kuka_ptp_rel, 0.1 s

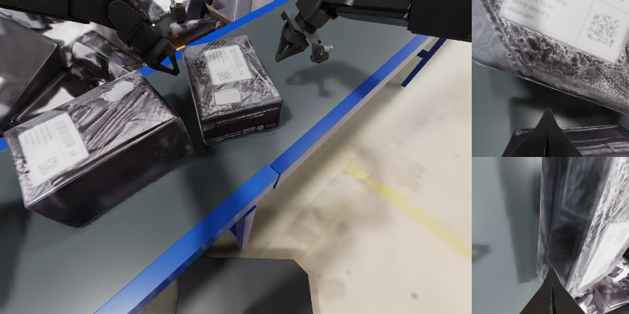R joints -86 15 112 -43 47 -6 -62, 724 -71 123, -2 51 -86, -34 81 48, 0. L joints -78 -149 41 71 105 -25 -30, 663 193 125, 18 -36 -91, -80 -59 8, 0. Torso joints 12. Base. Camera 217 26 469, 50 2 -87, 2 -100 -1

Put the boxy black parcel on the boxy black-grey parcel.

R: PTP_REL {A1 1.04, A2 -0.63, A3 0.00, A4 1.52, A5 0.32, A6 -0.98, A7 0.50}
L: PTP_REL {A1 -1.37, A2 -0.35, A3 0.00, A4 -0.95, A5 -0.54, A6 0.08, A7 1.06}
